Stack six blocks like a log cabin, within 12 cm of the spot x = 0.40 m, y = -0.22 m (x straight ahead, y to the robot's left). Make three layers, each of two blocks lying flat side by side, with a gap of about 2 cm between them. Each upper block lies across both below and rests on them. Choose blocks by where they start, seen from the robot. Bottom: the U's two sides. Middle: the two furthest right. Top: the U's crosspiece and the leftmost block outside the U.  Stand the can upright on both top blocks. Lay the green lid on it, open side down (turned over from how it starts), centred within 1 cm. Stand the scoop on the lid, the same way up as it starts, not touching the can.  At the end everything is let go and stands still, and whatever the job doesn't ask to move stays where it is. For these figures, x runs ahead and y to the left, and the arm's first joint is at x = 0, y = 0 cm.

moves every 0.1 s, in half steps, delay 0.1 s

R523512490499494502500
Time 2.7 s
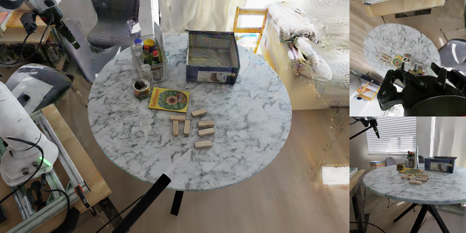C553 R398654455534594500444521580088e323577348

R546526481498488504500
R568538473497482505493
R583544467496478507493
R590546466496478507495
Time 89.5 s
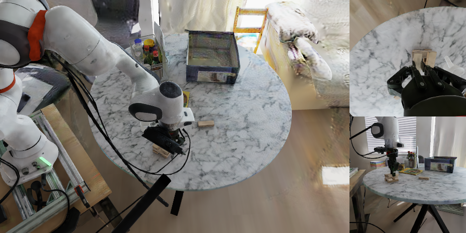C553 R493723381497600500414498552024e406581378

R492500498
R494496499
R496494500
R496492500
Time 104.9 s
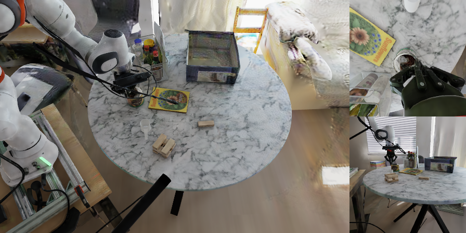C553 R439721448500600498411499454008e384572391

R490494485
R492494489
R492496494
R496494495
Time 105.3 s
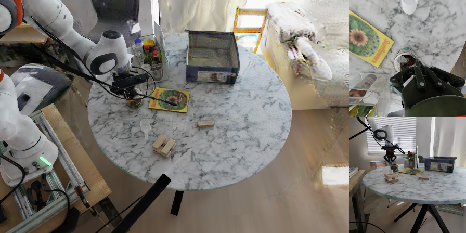C553 R438721446500600498411499454008e383571390

R495494497
R495494497
R496494498
R496494498
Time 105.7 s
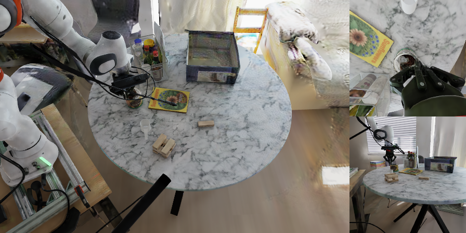C553 R438721446499600499411499454008e383571390

R498494499
R502496501
R504496502
R504498502
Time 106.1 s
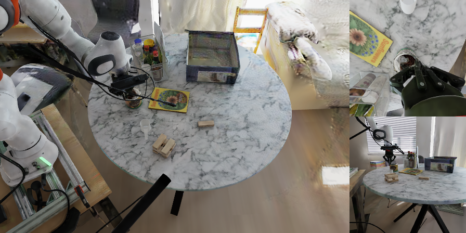C553 R437721445500600500412500453008e382571390

hold
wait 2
R504478493
R505454487
R521426459
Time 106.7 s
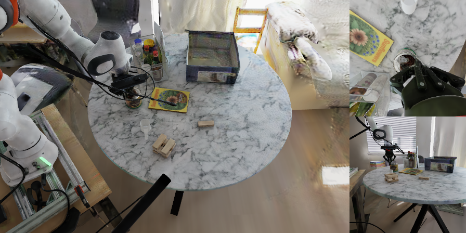C553 R438720445500600501411500453008e381570389

R534404434
R541410418
R545424410
R538442414
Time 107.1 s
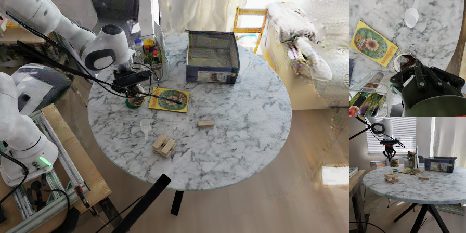C553 R444708438501600501411502453008e373567384

R537462416
R537476416497500505492
R539484417497500505492
R542490416497500505492
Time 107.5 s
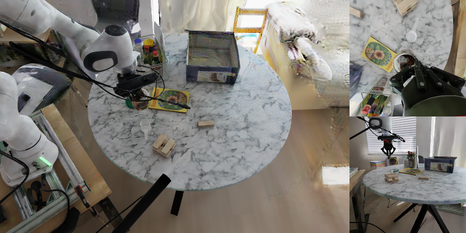C553 R452702425502600501411502454008e368566379

R545494418
R547494419
R552496419497498505492
R556496419495498504492
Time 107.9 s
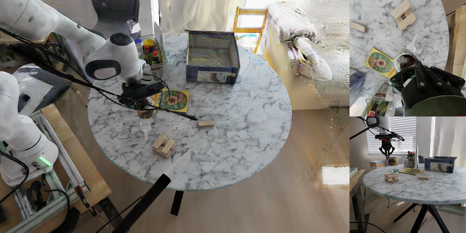C553 R458701413502600502411502454008e369566377

R559500418495498504492
R560506416495498506492
R561510414495498506492
R561512414495498506492
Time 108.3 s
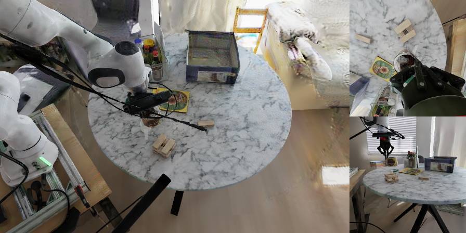C553 R465700401503600502411503454008e371566376

R561516414494498508492
R559518418494498508492
R555518425494498508492
R547518436495498506492
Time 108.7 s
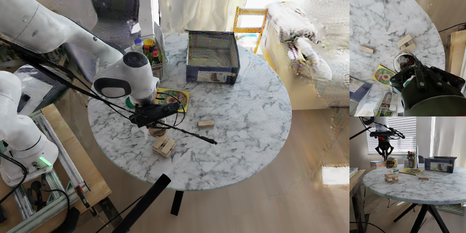C553 R473701389503600502411503454008e376567375

R538524450496498507492
R529528461496498507492
R526530468496498507492
R523530474496498507492
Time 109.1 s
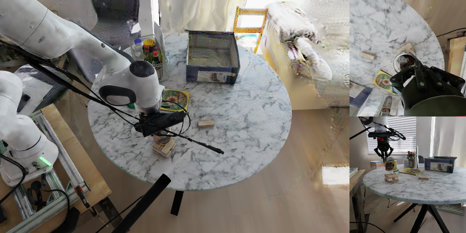C553 R477703382502600501411502454008e381568374

R522526480497498505492
R517526484
R515526490
R513526493
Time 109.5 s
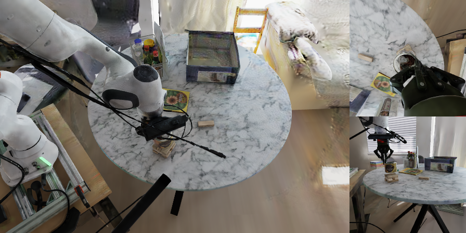C553 R478706380500600501412501453008e384569374

R511526492
R508526493
R508522493
R508518493
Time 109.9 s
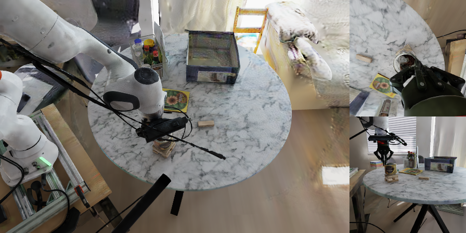C553 R478708380500600501412500453008e385570374

R508514493
R507512495
R507510495
R509506496
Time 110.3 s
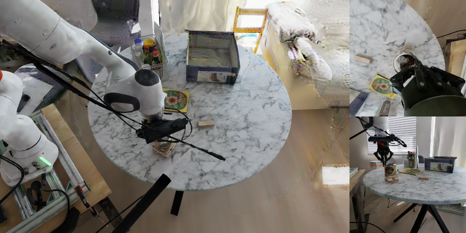C553 R478709380500600501412500453008e386570375

R508502497
R506500501
hold
hold
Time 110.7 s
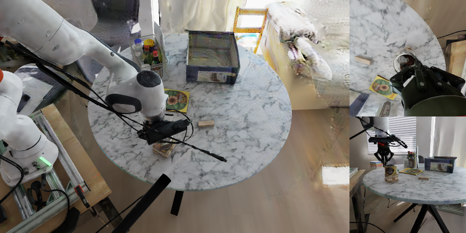C553 R479710379500600500412500453008e388570375

hold
R496500503
hold
hold
R496500498
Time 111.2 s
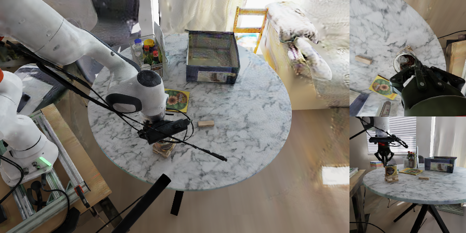C553 R479710380500600500412500453008e388571375

R496500498
R496500498
R496500498
R496500498
R496500498
R496500498
R496500498
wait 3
R498500499500502500522
R498500499500502500522
R497500501500502500521
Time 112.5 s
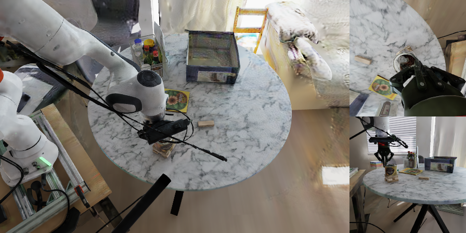C553 R479710379499600500412500453014e388571375

R499498502498500499511
hold
hold
hold
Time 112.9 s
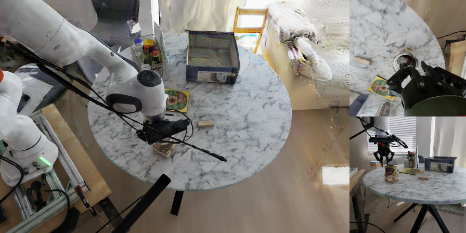C553 R479710379499600499412499453030e388571375

hold
hold
hold
hold
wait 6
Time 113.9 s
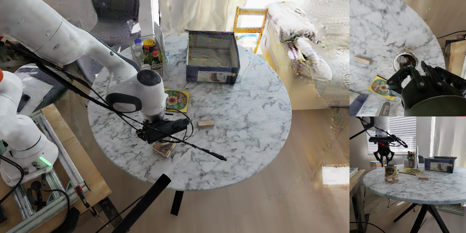C553 R479709379499600499412499453030e387570375

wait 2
R497476505
R493450510497500496500
R480444535491496491508
R463446557484492487508
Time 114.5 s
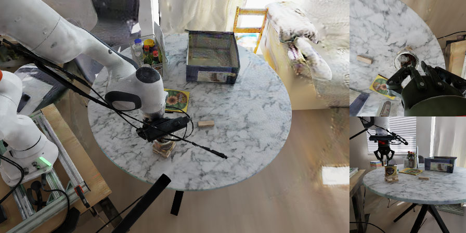C553 R479707380502600498412501453031e385570375

R450454578479488484506
R458470564484490487500
R460482563483492484508
R462490559482492482508
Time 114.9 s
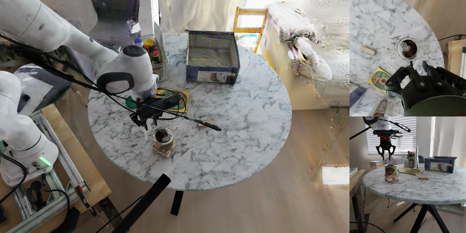C553 R474700391509599489415502448039e375567376

R462494568479490480506
R470496554485492485500
R469504558485492485507
R471510559484492483507
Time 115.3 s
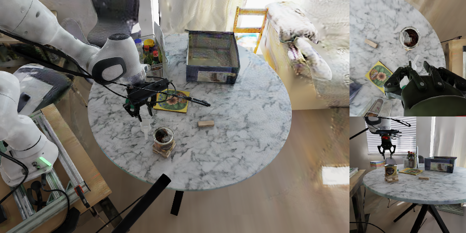C553 R468699402519596478418504442048e370566378

R467518568479490480505
R473516556485492485500
R472522558485492485507
R474526559481492485507
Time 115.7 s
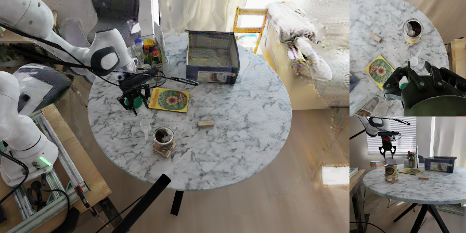C553 R463701410530591472422506438054e369566380

R470532566477492483505
R478528556481494488500
R479528561481494488508
R486528565479494484508
